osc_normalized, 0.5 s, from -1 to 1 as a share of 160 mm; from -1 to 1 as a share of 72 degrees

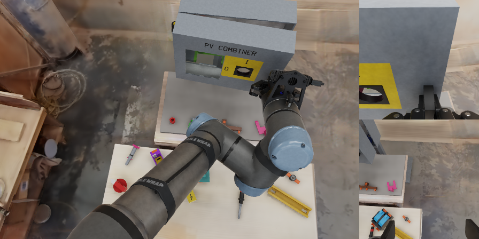R 368 -396 1329, 48 0 -88, 0 -100 1, 88. L 612 -143 1129, 81 -13 -58, -16 -99 -1, 14. Camera 247 80 1769, 35 5 -94, 5 -100 -3

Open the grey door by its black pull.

[0.000, 0.000, 0.000, 0.000, 0.000, 0.000, -1.00, -0.092, 0.053, 0.000, 0.001, 0.000, -0.046, 1.00]
